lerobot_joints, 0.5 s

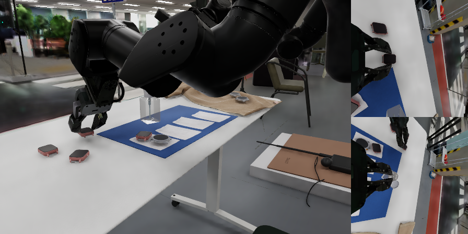R joints -36 -12 33 -100 -83 66 -68, 536 -5 142, 62 16 -77, 25 -97 0, 11. L joints -26 25 -15 -91 28 65 -1, 596 239 31, 62 -17 -77, -26 -97 0, 39. Camera -59 667 306, 57 -76 -30, -80 -60 0
{"right_j1.pos": -36.1, "right_j2.pos": -12.4, "right_j3.pos": 33.3, "right_j4.pos": -100.0, "right_j5.pos": -83.5, "right_j6.pos": 65.6, "right_j7.pos": -68.0, "right_grip.pos": 12, "left_j1.pos": -26.3, "left_j2.pos": 25.5, "left_j3.pos": -15.5, "left_j4.pos": -90.5, "left_j5.pos": 28.4, "left_j6.pos": 64.5, "left_j7.pos": -0.7, "left_grip.pos": 42}

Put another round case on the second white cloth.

{"right_j1.pos": -25.9, "right_j2.pos": -32.2, "right_j3.pos": 23.3, "right_j4.pos": -116.4, "right_j5.pos": -95.8, "right_j6.pos": 65.1, "right_j7.pos": -67.8, "right_grip.pos": 77, "left_j1.pos": -25.0, "left_j2.pos": 37.1, "left_j3.pos": -28.7, "left_j4.pos": -106.1, "left_j5.pos": 29.1, "left_j6.pos": 62.8, "left_j7.pos": -16.1, "left_grip.pos": 29}
